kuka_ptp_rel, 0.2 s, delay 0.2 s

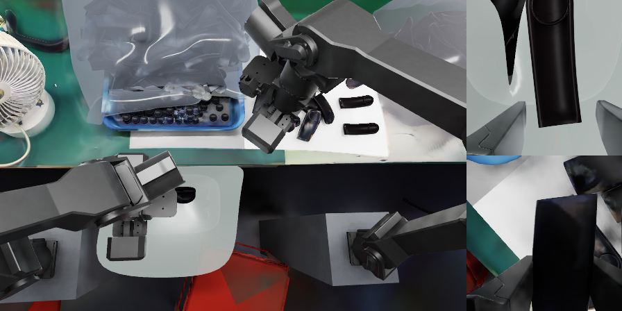R joints 36 101 75 -66 0 -16, 249 -130 76, -2 -2 -100, 79 -62 -1, 25. L joints -61 84 32 -39 0 29, 90 146 -22, -1 1 -100, -100 0 1, 39. Camera 49 15 594, 23 -11 -97, -3 -99 10

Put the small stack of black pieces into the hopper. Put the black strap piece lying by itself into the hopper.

R: PTP_REL {A1 7.44, A2 1.13, A3 1.00, A4 0.20, A5 0.01, A6 1.76}
R: GRIP(14.1)
L: PTP_REL {A1 8.46, A2 -12.47, A3 -0.43, A4 -7.58, A5 2.59, A6 1.79}
L: GRIP(37.6)
